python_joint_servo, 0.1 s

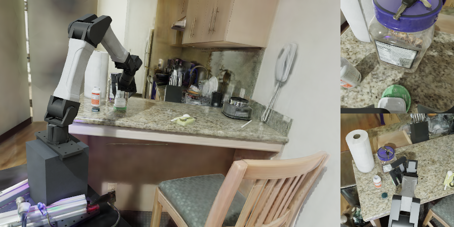R joints 15 110 75 -14 -34 -35, 430 195 77, 37 68 -63, 89 -46 2, 74. Camera -302 -637 351, 79 54 -29, 60 -79 15
arm.servo_j([0.267, 1.913, 1.307, -0.252, -0.595, -0.611])
arm.gripper.move(0.074)

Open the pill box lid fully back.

arm.servo_j([0.334, 2.035, 1.531, -0.605, -0.401, -0.644])
